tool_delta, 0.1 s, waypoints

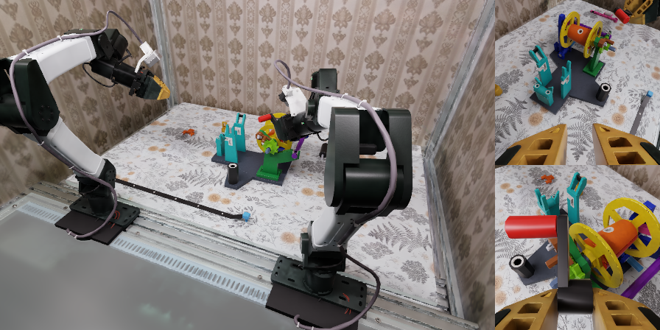R 101 385 715, -41 57 71, 86 -2 51, 22. L -235 313 800, 86 50 11, 19 -10 -98, 19. Camera 598, 0 58 82, 100 0 0

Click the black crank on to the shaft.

R536469509504518490478 L499515502500492482522
